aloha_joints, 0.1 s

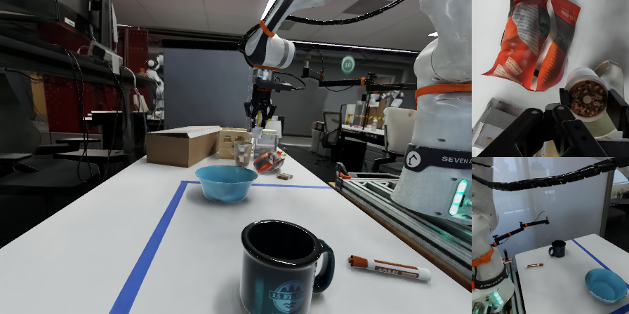R joints -22 18 -35 -121 17 136 8, 327 -482 185, 3 -1 -100, 97 23 3, 40. Camera 500 466 258, -9 -97 -22, -100 8 6
[-0.381, 0.312, -0.618, -2.104, 0.290, 2.374, 0.143, 0.45]

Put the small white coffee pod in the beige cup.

[-0.455, 0.532, -0.565, -1.814, 0.357, 2.249, 0.132, 0.01]
